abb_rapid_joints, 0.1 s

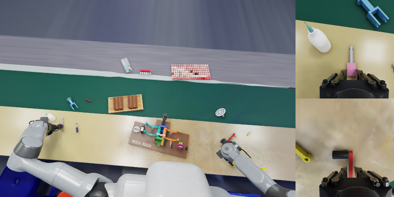R joints -25 -5 -46 114 -47 -6 -50, 367 -534 20, 36 -35 -86, 72 69 2, 21. L joints 117 23 -20 -63 -117 16 22, 394 718 13, 37 7 -93, 18 -98 -1, 23. Camera 69 37 1256, 44 2 -90, 8 -100 1
T_ROB_R: MoveAbsJ [-24.7,-4.8,-45.6,113.9,-47.3,-6.3,-50.4], vmax, fine, tool0;
T_ROB_R: g_MoveTo 21.2;
T_ROB_L: MoveAbsJ [117.4,23.3,-19.8,-62.6,-116.6,15.6,22.1], vmax, fine, tool0;
T_ROB_L: g_MoveTo 23.2;

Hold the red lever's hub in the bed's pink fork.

T_ROB_R: MoveAbsJ [-24.9,-4.2,-45.8,113.3,-47.4,-6.3,-50.2], vmax, fine, tool0;
T_ROB_R: g_MoveTo 20.4;
T_ROB_L: g_MoveTo 0.0;
